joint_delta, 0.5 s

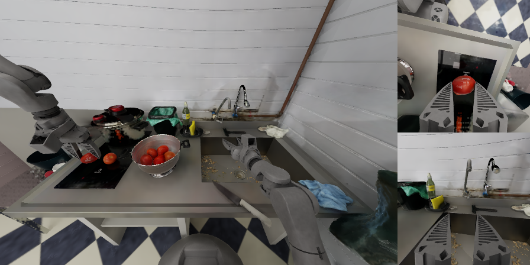R joints -70 -3 -3 -148 1 -51 3, 579 -168 120, 96 14 -24, 14 -99 0, 76. L joints -118 83 164 -88 36 -78 -54, 428 535 133, 19 12 -97, -18 98 9, 65. Base. Camera 48 25 514, 84 -1 -54, 0 -100 1

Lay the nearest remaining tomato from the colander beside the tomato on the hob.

R500500500500500500500502 L663460469533632544710499 B500500500
